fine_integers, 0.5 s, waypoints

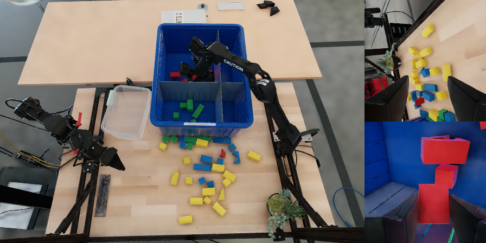R 333 -25 118, -5 45 -89, -1 -89 -45, 27. L -126 255 226, -43 -71 -56, 23 51 -83, 39. Camera -334 20 1026, 44 0 -90, -2 -100 -1
33270,-2470,11848,-26694,-13,665,2674,-12644,25541,22613,-6033,-24744,12854,3923

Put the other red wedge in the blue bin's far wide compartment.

32848,-1315,7905,-27034,245,1047,3960,-12668,25388,22108,-6082,-24875,12680,3982
